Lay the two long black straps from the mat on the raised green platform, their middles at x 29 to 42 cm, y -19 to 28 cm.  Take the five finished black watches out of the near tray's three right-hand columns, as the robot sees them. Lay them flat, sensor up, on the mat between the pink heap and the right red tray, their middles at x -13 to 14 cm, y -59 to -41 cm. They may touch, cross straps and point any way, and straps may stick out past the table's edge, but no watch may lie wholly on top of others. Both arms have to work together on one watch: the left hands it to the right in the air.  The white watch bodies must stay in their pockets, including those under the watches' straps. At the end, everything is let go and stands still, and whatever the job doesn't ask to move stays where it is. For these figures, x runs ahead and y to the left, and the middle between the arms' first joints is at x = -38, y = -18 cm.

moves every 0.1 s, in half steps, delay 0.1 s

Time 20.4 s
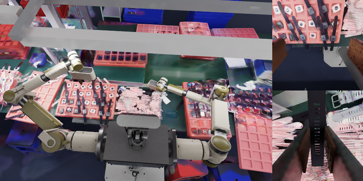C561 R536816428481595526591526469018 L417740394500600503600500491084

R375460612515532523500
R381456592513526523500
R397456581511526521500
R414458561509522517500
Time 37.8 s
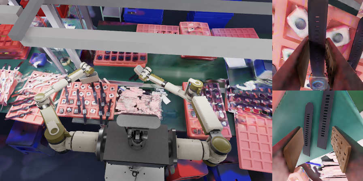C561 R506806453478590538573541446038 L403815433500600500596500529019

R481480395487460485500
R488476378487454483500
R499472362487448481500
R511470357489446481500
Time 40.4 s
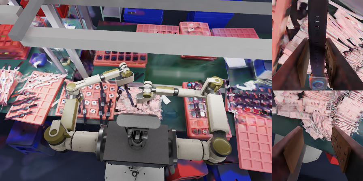C561 R520791379500600499594500535038 L489800417500600498593500537019

L634466424
L577480453502500500500
L531492482
L506498498
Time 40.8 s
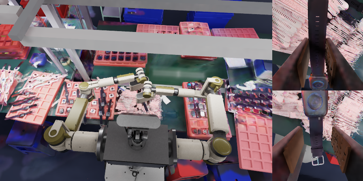C561 R520791379500600499594500535038 L508795406500600499593500537019

hold
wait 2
L500488504
L498478508500502500500
L498484506
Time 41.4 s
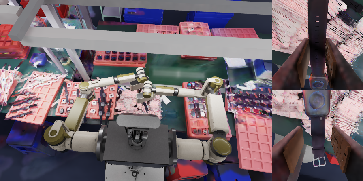C561 R520791379500600499594500535038 L508794407500600500593500537019

L500484504
L500476502
L500484502
L500496502
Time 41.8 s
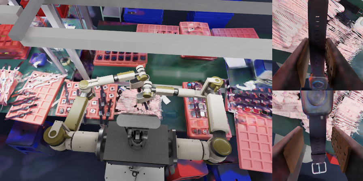C561 R520791379500600499594500535038 L508789409500600500593500536019

hold
hold
R500500500500500500495
R500498500500500500495
R500500500500500500490
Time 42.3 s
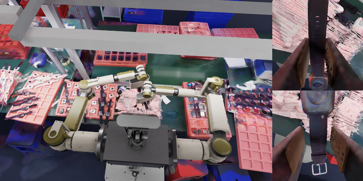C561 R520790379500600499594500535034 L508789409500600500593500536019

R500500500502500500490
R500500500500500500490
R500500498500500500490
R500500500500500500490
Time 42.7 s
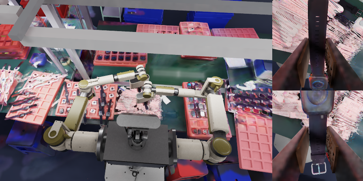C561 R520790379500600500594500535020 L508789409500600500593500536019

R500500500500500500490
R500500502500500500495
R500500500500500500495
R500500500500500500495
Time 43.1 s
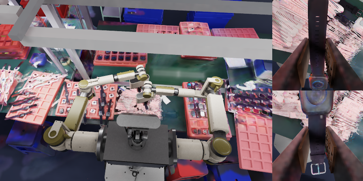C561 R520790379500600500594500535020 L508789409500600500593500536019

R500500500500500500505
hold
hold
L500500500500502500515
L500500500500502500515
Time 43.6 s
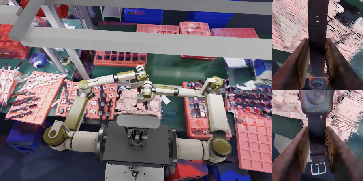C561 R520790379500600500594500535020 L508789409500600500593500536028

L500500500500500500506
hold
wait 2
L500488500
L500478500
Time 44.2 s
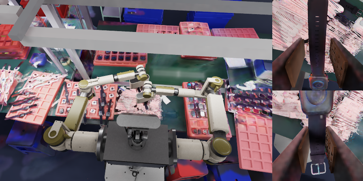C561 R520790379500600500594500535020 L508788408500600499593500536033

L500472502
L500472500
L498484500
L498496500
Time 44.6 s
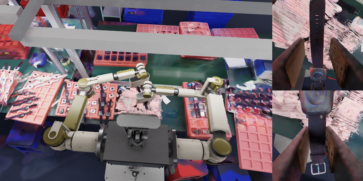C561 R520790379500600500594500535020 L508783408500600500593500536033

hold
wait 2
R510508503500502500500
R543532509498512502500
R585562515498522504500
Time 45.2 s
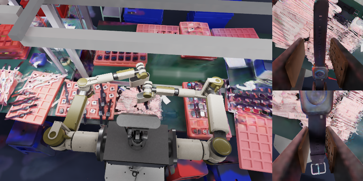C561 R523793380499600499595501532020 L508783409500600500593500536033

R627586510496530504500
R654602496496536502500
R669608479496538498500
R670602459496536496500
